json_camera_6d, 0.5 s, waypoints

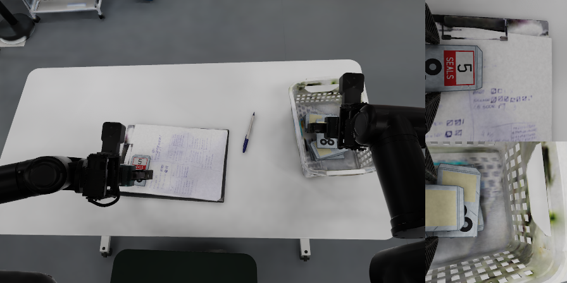R 339 -34 889, 11 -1 99, 99 6 -10, 67. L -226 95 898, 11 7 99, 99 7 -11, 58. Camera 858, -7 -41 -91
{"right": {"position": [0.339, -0.034, 0.889], "rotation": [0.056, -0.998, -0.019, 0.993, 0.058, -0.105], "gripper": 0.067}, "left": {"position": [-0.226, 0.095, 0.898], "rotation": [0.074, -0.995, 0.067, 0.992, 0.066, -0.110], "gripper": 0.058}}

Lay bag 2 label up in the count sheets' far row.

{"right": {"position": [0.336, -0.039, 0.880], "rotation": [0.048, -0.999, -0.025, 0.994, 0.050, -0.095], "gripper": 0.042}, "left": {"position": [-0.225, 0.092, 0.890], "rotation": [0.076, -0.995, 0.062, 0.992, 0.069, -0.109], "gripper": 0.063}}
